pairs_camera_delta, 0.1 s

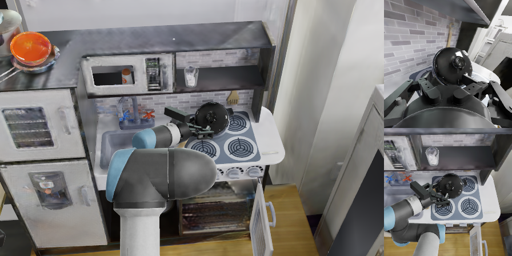R 37 -14 1494, 65 -21 73, 75 33 -58, 85. Camera 1354, 1 -71 -70

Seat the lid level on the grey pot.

position x=+3 y=+11 z=-5 rotation rx=+4.1 ry=-1.2 rz=+3.2 grip=-9
